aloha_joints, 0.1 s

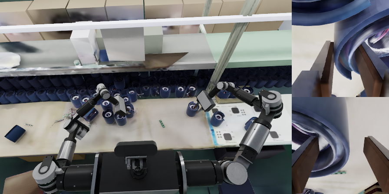R joints 15 51 -38 -72 139 66 88, 511 -436 109, -11 41 -91, -96 -27 0, 41. L joints 19 86 -34 -72 110 -90 22, 521 100 109, 7 -41 -91, 98 18 0, 18. Camera -157 -49 1288, 57 0 -82, -3 -100 -3
[0.330, 1.505, -0.592, -1.263, 1.927, -1.566, 0.375, 0.24, 0.267, 0.882, -0.665, -1.251, 2.419, 1.158, 1.534, 0.56]

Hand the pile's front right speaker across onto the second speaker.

[0.330, 1.505, -0.592, -1.264, 1.927, -1.566, 0.376, 0.00, 0.267, 0.882, -0.665, -1.251, 2.419, 1.158, 1.534, 0.58]
